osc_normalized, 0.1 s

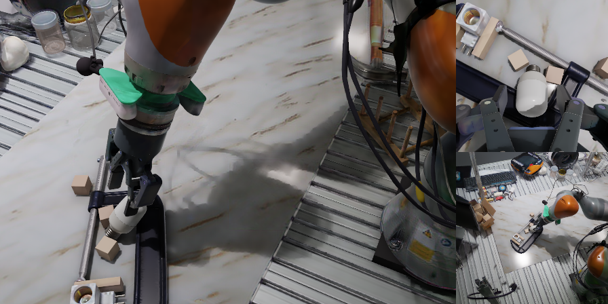R 494 214 92, 22 37 -90, 86 -50 0, 62. Camera 82 549 750, 34 -57 -75, -89 -46 -5

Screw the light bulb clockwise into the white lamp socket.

[0.001, -0.001, -0.038, 0.000, 0.000, 0.000, -0.40]
